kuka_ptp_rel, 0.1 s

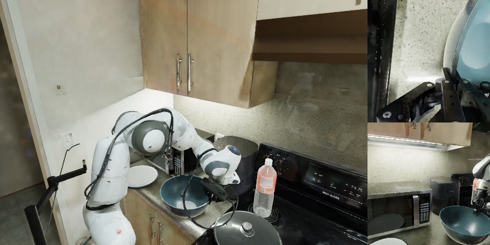R joints -9 10 -5 -127 22 128 -35, 510 -69 116, -5 30 -95, -10 95 30, 6. Camera -232 -530 858, 71 61 -33, 65 -76 0

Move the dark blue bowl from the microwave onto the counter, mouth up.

PTP_REL {A1 0.08, A2 -0.11, A3 -0.02, A4 -0.14, A5 -0.22, A6 0.26, A7 0.21}
GRIP(0.4)
